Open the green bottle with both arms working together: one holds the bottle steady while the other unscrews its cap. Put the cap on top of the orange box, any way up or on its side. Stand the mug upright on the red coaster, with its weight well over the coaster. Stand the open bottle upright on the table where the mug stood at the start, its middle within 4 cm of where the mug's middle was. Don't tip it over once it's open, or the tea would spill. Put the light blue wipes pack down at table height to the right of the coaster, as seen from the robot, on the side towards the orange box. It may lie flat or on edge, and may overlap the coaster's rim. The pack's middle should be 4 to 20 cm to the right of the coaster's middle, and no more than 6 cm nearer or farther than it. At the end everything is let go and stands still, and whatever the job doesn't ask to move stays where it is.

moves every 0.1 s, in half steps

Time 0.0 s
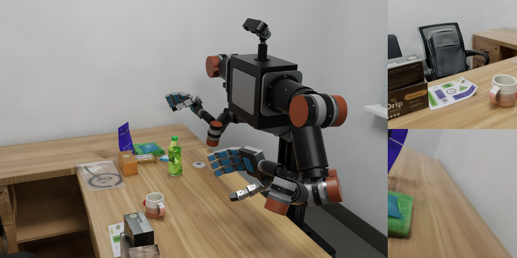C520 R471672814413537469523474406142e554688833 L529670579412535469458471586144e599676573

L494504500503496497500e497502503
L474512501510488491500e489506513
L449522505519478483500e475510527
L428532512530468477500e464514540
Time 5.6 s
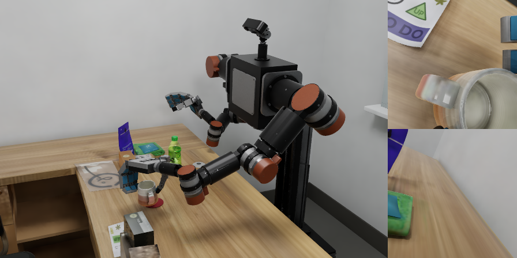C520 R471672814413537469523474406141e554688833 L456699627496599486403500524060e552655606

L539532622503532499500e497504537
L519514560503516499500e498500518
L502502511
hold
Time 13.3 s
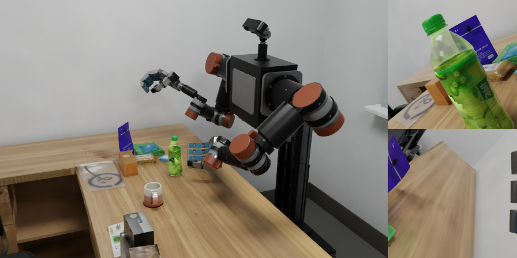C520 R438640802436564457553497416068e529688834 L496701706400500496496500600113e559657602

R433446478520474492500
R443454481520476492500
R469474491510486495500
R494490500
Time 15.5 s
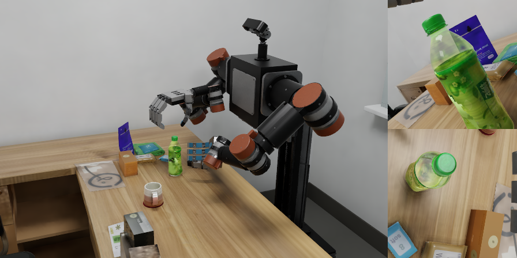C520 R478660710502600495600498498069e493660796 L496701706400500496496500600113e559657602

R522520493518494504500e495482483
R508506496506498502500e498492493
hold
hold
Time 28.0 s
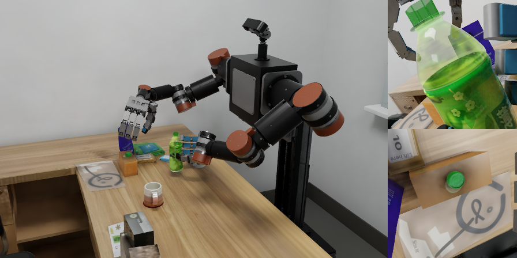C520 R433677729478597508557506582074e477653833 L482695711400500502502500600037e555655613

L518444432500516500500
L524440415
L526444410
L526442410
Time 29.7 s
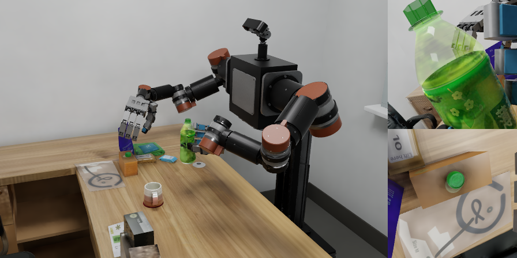C520 R433677729478597508557506582074e477653833 L496663661400501509509501600037e569638567

L469544461496502494500e500500500
L465554451496502494500e500500500
L460562439498502495500e500500500
L461566431498500495500e500500500
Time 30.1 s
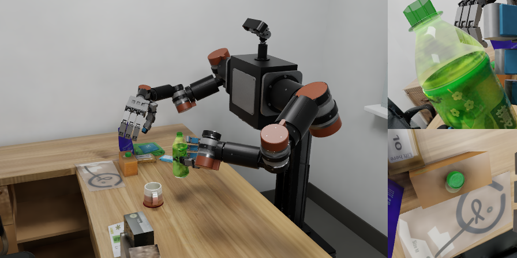C520 R433677729478597508557506582074e477653833 L488675649401504511512503599037e569638567

L466564424499500496500e500500500
L469562416e500500500
L474556414e500500500
L478548413502498501500e500500500
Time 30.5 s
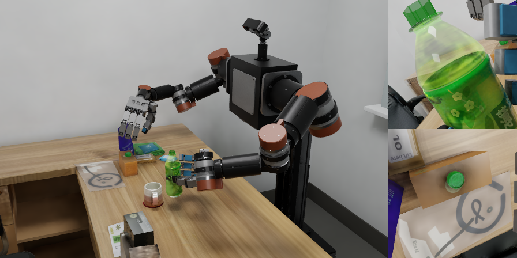C520 R433677729478597508557506582074e477653833 L482687631401505512512502599037e569638566

L482538419505496504500e503500499
L487530423503494503500e503500499
L492522435501496503500e501498498
L495514454502498505500e500498500
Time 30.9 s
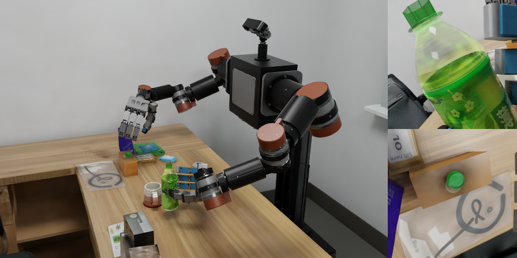C520 R433677729478597508557506582074e477653833 L479693616400501510510500600037e569638566

L498508471e503500499
L500504489e500500500
hold
hold
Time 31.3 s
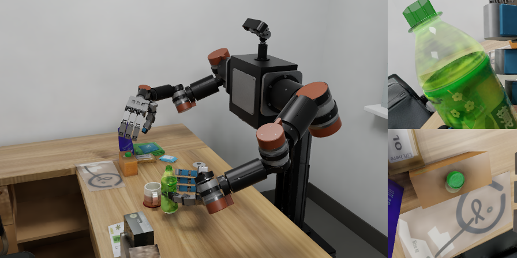C520 R433677729478597508557506582074e477653833 L479694614400500509509500600037e569638567

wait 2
L491504501
L483510505
L481512506
L481510506
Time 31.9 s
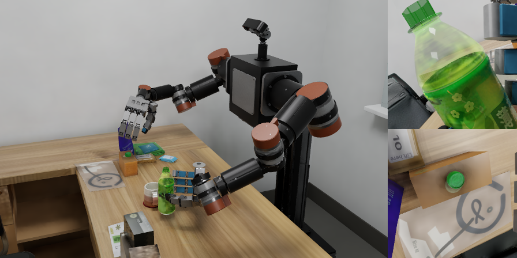C520 R433677729478597508557506582074e477653833 L476696614400500509509500600037e565638571

L479510505
L479510505
L481510506e478506530
L481510506e477504534
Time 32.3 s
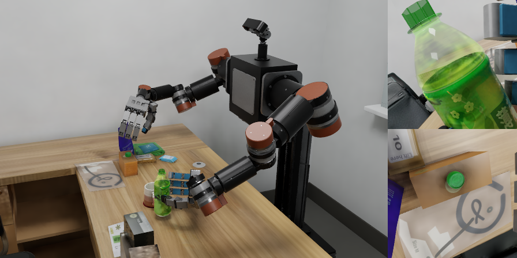C520 R433677729478597508557506582074e477653833 L472698615400500509509500600037e560639578

L481512506500498500500
L483514505
L490512503
L497508503
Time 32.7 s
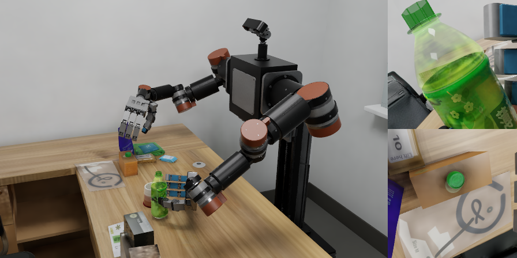C520 R433677729478597508557506582074e477653833 L469701616400500508508501600037e553638587

L498506499501500498521
L498504499503500499521
L498500495502500501525
L500500489500500500520
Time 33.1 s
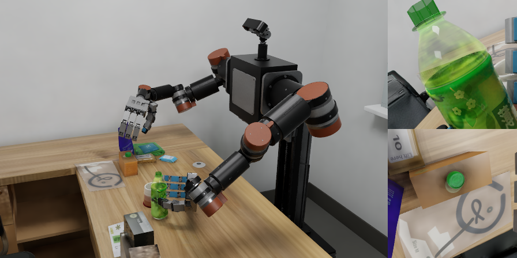C520 R433677729478597508557506582074e477653833 L469701615400500508508501600063e553638587

L499496485500500500532
L499494480500500500525
L516482486502500501517
L532470494503500499508
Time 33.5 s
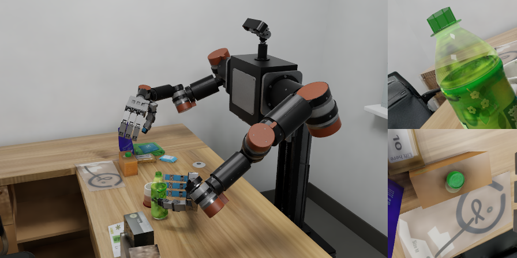C520 R433677729478597508557506582074e477653833 L469698612400499508508500600094e557638582

L562458493e625568379
L603448503e634552383
L606428494e627518397
L603430491e607490417
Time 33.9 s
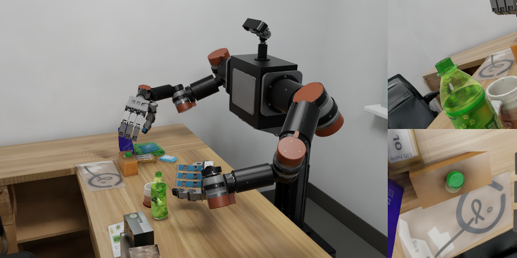C520 R433677729478597508557506582074e477653833 L487685611400500508508500600096e578645562

L551468493
L511496498
hold
hold
R509510505502498501500e504506506
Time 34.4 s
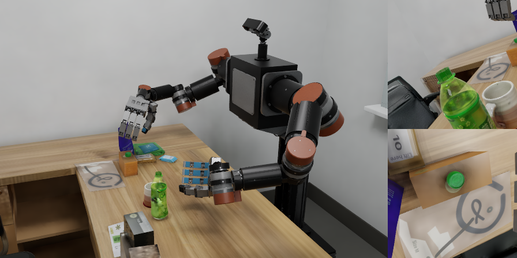C520 R433678729478597508557506582074e478654834 L491683611400500508508500600096e584644558

R529538519501494504500e519526524
R555568537502490507500e538550548
R578586554501488509500e558562563
R592586563500488513500e576566578
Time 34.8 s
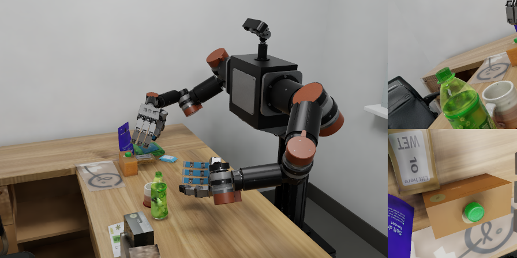C520 R447692738470595506549510587074e487664844 L491683611400500508508500600096e584644558

R605580570501488515500e586558584
R603562569499488515500e587542583
R593544561500490513500e580526574
R573528550500492511500e564514557
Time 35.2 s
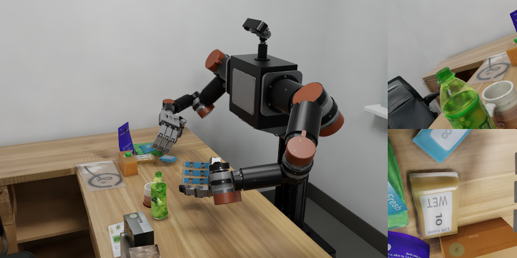C520 R467704751458591502540516590074e503672860 L491683611400500508508500600096e584644558

R543512528500494506500e539506533
R517504511e514502514
R503502503
hold
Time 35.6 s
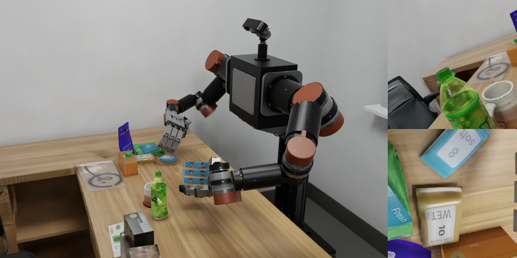C520 R471705754457590502538517591074e508673864 L491683611400500508508500600096e584644558

hold
hold
R495508502
R489514507
R487516508500502500500
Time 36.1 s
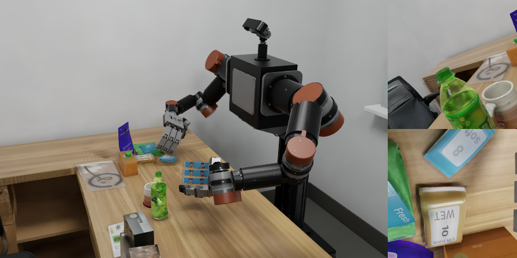C520 R469707755456590502538517591074e508673863 L491683611400500508508500600096e584644558

R487518508
R489518507
R487518506
R489518507
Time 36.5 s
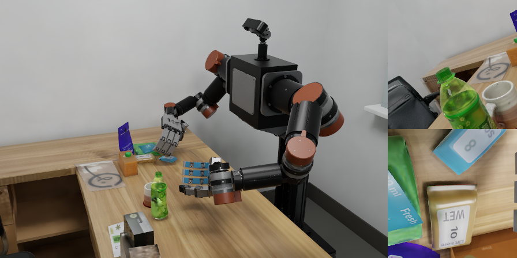C520 R466711756456590502538517591074e509674862 L491683611400500508508500600096e584644558

R492518505500502500500
R495520502
R500522500
R501524498
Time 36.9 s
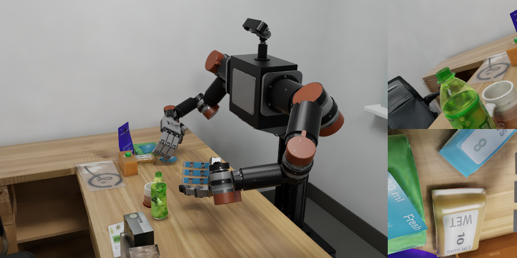C520 R465715757456590502539517591074e510676861 L491683611400500508508500600096e584644558

R500524500
R501518498
R501514498
R498510495500500500484
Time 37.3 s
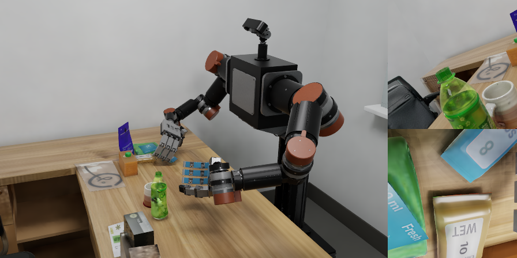C520 R465719757456590502539517591066e511677860 L491683611400500508508500600096e584644558

R497504490500500500484
R495502490498500499491
R495504490500500500490
R497504490500500500487
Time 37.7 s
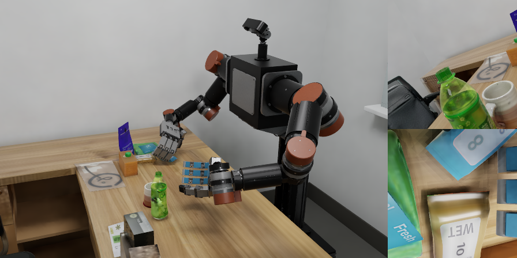C520 R465720754456590502539517590040e511678858 L491683611400500508508500600096e584644558

R497504490500500500489
R498502495500500500490
R498500499500500500489
hold
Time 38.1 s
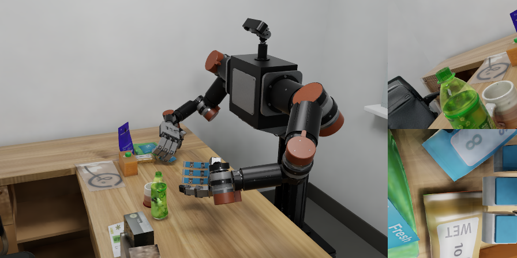C520 R464720754457590502539517590023e510678857 L491683611400500508508500600096e584644558

hold
hold
hold
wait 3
R500484500
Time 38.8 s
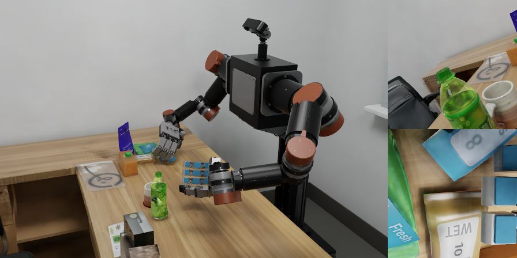C520 R464720754456590502539517590022e510678857 L491683611400500508508500600096e584644558

R500470500
R501454492
R504442484
R506442460499516502500
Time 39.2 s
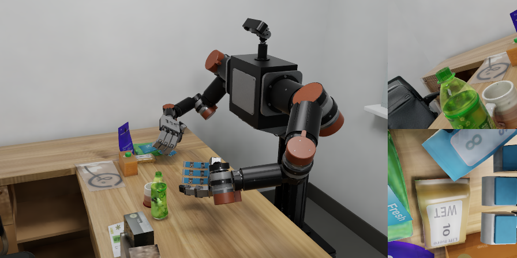C520 R465709750457590504542516589022e505674858 L491683611400500508508500600096e584644558

R509442435499532502500
R516444425500532500500
R514444420499534502500
R509454433501532504500
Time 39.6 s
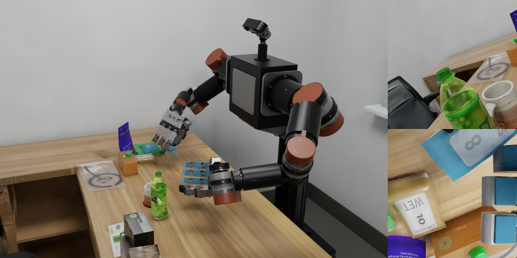C520 R468696734459591511561518577022e490663854 L491683611400500508508500600096e584644558

R505462446503540503500e371372409
R496494482509532499500e434432429
R501510503509514499500e474470467
hold
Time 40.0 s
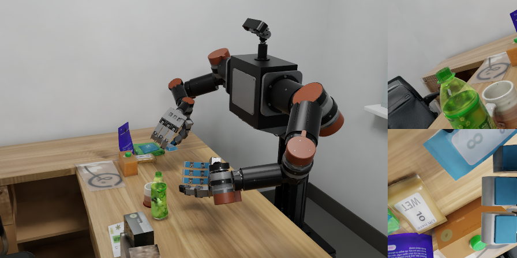C520 R468694729461590519573517567022e476649844 L491683611400500508508500600096e584644558

hold
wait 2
R497502497e499500496
R494506487e498502489
R491510473497500501500e497504478
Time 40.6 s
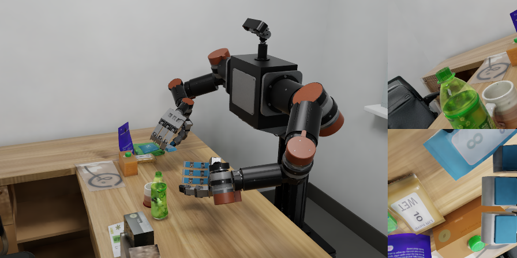C520 R467695727461590519573517566022e476649842 L491683611400500508508500600096e584644558

R486512461e497506467
R483516453497500501500e498506459
R481520442496500501500e499508451
R480524437495500502500e501508443
